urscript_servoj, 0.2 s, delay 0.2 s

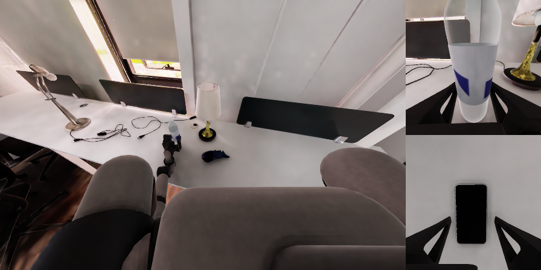R joints 11 44 54 -76 7 70 -38, 260 -706 54, 29 -25 -92, -67 -74 -1, 88. L joints 18 13 6 -93 10 -18 -17, 577 246 70, 99 -16 1, -16 -99 1, 61. Torso joints 640. Base. Camera 60 61 624, 70 0 -72, 0 -100 -1
servoj([0.1843, 0.7747, 0.9500, -1.3332, 0.1274, 1.2188, -0.6555]) # right
rq_move(4) # right
servoj([0.3183, 0.2247, 0.1065, -1.6200, 0.1773, -0.3085, -0.2983]) # left
rq_move(83) # left
set_torso([0.640])
set_base([0.000, 0.000, 0.0000])

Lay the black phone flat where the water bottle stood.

servoj([0.1462, 0.7432, 0.9146, -1.2450, 0.1212, 1.1371, -0.6196]) # right
rq_move(0) # right
servoj([0.3183, 0.2247, 0.1086, -1.6158, 0.1773, -0.3085, -0.2983]) # left
rq_move(0) # left
set_base([0.000, 0.000, -0.0002])
